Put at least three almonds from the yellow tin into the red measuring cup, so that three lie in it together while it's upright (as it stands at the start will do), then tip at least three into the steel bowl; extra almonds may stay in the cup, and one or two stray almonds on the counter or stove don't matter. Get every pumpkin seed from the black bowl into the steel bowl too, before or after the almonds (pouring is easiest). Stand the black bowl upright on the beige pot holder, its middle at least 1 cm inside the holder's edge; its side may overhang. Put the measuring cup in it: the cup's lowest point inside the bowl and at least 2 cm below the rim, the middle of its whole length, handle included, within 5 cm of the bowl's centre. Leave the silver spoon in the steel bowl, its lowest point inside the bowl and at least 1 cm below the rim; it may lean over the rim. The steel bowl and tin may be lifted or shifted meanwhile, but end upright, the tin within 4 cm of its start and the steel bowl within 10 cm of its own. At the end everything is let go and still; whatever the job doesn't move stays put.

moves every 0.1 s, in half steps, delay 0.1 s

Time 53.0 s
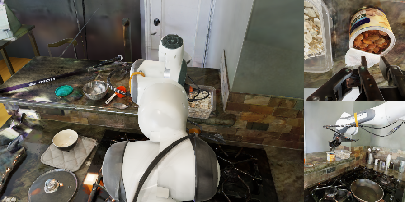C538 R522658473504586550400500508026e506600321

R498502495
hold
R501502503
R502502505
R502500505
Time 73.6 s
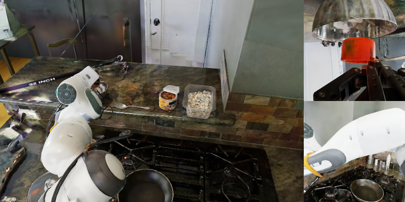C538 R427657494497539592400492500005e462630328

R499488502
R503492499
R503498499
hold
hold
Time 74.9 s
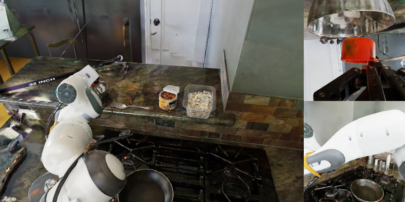C538 R427655495496537593401489500005e462631329

R511504501496518566495
R513506501493522574495
R513506501493524578495
R512506500491524582495
R510508499490524584495
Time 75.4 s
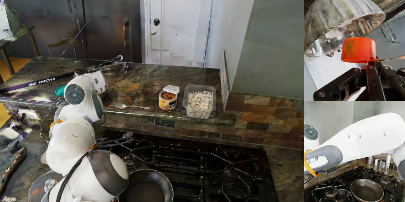C538 R429656496492537593414451512005e464631330

R511508497489522583495
R511504497488522585495
R511500497488522585495
R509496496487522582495
R506494494486520579495
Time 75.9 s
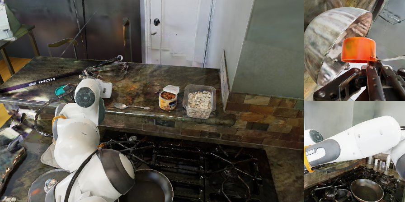C538 R434659497487536592451417525005e467632332

R501492494486518575495
R499492493486516570495
R498492495486516567495
R497492494486516567495
R494492494486514567495
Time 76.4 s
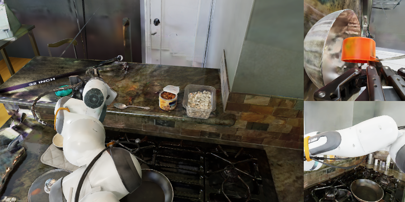C538 R437660498483536592493407535005e470630333

R492492493487514566495
R491492495487514566495
R491492495485514565495
R489494494484514566495
R488494493484514566495
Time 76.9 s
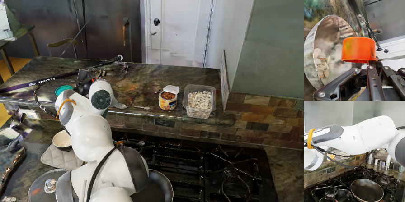C538 R440662498480536591529413540005e474630335

R486494492484514566495
R483492493485514565495
R482494492486512563495
R479494493486512559495
R479490493489508549495
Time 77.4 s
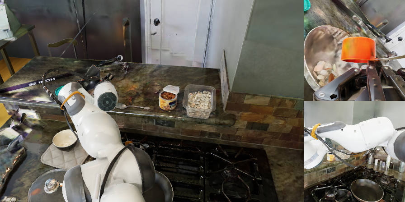C538 R442664497476536590565437542005e478629336

R476488494490506538495
R473486494494502527495
R472484496498500517495
R471484495498498512495
R472484496499498511495
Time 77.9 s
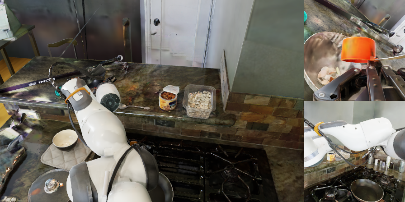C538 R443665497474536590576450542005e480629337

R472486496500498509495
R475486495501498507495
R481490497
R489496499
R500500500
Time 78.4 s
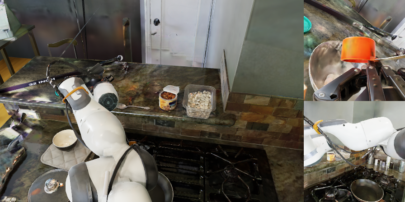C538 R439663496472534590577453542005e480629337

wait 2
R503494499
R501484498499498497495
R493466492501492487495
R485448482500486475495
R467434464501476457495
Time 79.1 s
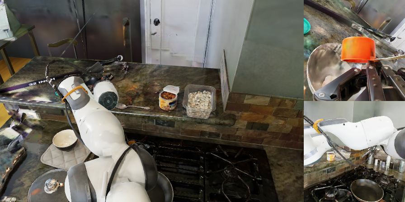C538 R439660497472534590576451543005e479628336

R458430447500470443495
R454446434501464432495
R458464427499460427495
R461498421500456422495
R465524419502454419495
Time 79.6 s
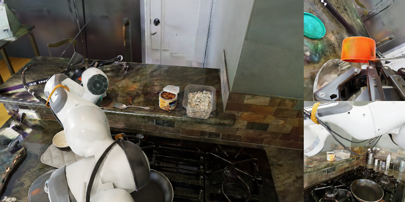C538 R427647490466540585544427552005e475617329

R464546416504450418495
R461558414506448419495
R458564411508444420495
R454566409507442422495
R453568408508438424495
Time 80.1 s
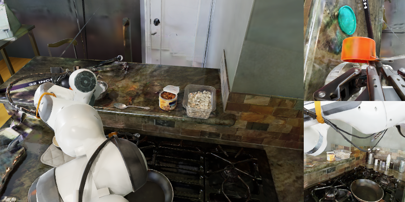C538 R416653478463552577489415552005e474610322

R455568407509436425495
R461576412510434428495
R468582418512432429495
R475592425513430432495
R481598430513430432495
